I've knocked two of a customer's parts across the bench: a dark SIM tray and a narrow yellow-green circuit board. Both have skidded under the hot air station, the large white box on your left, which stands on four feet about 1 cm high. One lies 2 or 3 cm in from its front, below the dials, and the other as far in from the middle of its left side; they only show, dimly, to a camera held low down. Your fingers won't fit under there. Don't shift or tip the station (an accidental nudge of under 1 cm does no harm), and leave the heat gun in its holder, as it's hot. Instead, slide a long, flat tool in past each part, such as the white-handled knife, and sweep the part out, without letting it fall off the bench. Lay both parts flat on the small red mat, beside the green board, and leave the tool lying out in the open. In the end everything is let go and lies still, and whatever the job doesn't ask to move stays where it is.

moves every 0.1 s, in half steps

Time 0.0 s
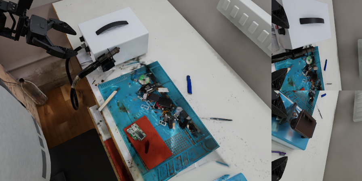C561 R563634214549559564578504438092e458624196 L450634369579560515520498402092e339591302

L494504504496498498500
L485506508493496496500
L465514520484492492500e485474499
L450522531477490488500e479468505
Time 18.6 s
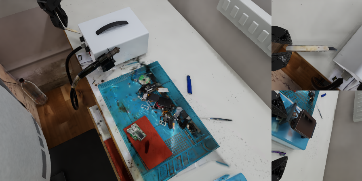C561 R563634214549559564578504438092e458624196 L413672432513599493456500410016e364554380

L549548588501542503490
L541540573501534503490
L533528541503522504490
L535520511503512504490
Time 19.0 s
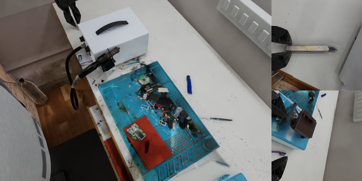C561 R563634214549559564578504438092e458624196 L423679444510599492438500422016e382563387

L544510480501506503490
L553504462
L564498454
L561498455
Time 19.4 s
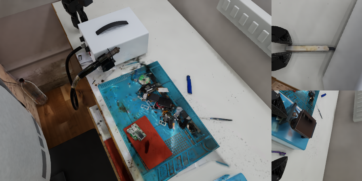C561 R563634214549559564578504438092e458624196 L432681437508599492437499423016e383563388

L559498456
L559496456500502500490
L557496459
L557498459500502500490
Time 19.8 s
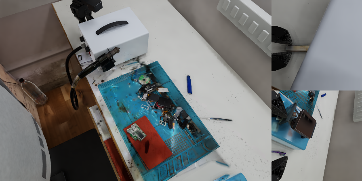C561 R563634214549559564578504438092e458624196 L443681429507599492436499423016e385563388

L542498470
L535498475
L520498488
L510498494
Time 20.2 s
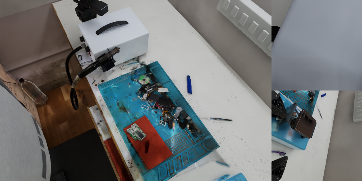C561 R563634214549559564578504438092e458624196 L448681425507599492436499423016e387563389

L504498500
L504498500
L504498500
L502498501
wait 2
L501498503502494501490
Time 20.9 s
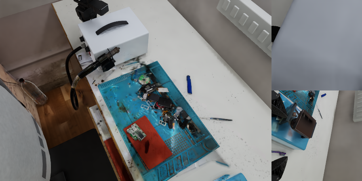C561 R563634214549559564578504438092e458624196 L448680425507599493437499423016e387563389

L501498503504488502490
L504498506502478501490
L503500511501468503490
L505500516503460504490
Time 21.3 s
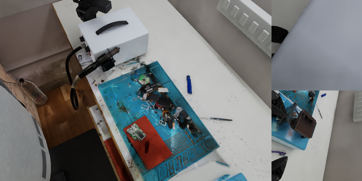C561 R563634214549559564578504438092e458624196 L448680427507600495453499412016e389564389

L508498515502458501490
L509498514502458501490
L506498514501456503490
L504500518499458502490
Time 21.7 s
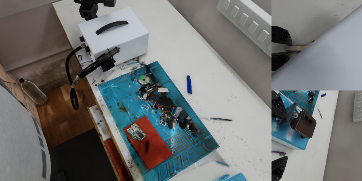C561 R563634214549559564578504438092e458624196 L450680429507600498484499401016e394565389

L501500525501458503490
L493502535501456503490
L494502538501456503490
L488500541501460503490
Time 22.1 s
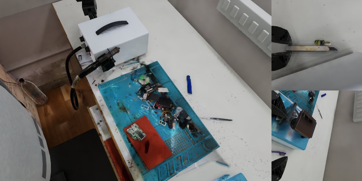C561 R563634214549559564578504438092e458624196 L449680436505600500515499401016e400567389

L491500536499464502490e532524494
L490502529501474503490e525522495
L498504517500484500490
L503502495500494500490
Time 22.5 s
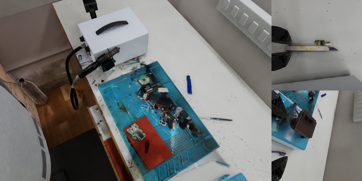C561 R563634214549559564578504438092e458624196 L448680441504600501531500405016e404570389

L507502474
L509502464
L509500464
L504500479
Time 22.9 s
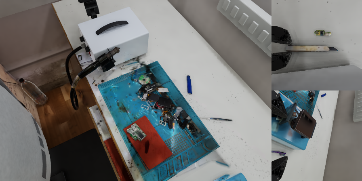C561 R563634214549559564578504438092e458624196 L451680435505600501531500405016e402570389

L499502493
L493502501
L495502502
L496502500
L496502500
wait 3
L499502502501500498516
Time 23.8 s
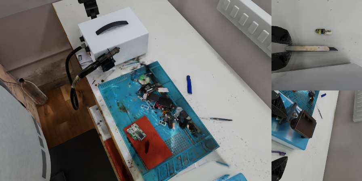C561 R563634214549559564578504438092e458624196 L450680435505600501531500405016e402569389

L500504500499500497516
L500492500500500496513
L502478501504500493506
L511472514506498485500
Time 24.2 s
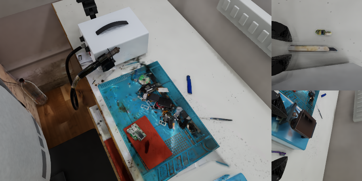C561 R563634214549559564578504438092e458624196 L451678435509600502531499405030e398568389

L523476525506498479500
L538490549511498470500
L553504563513498462500
L543510560513496466500
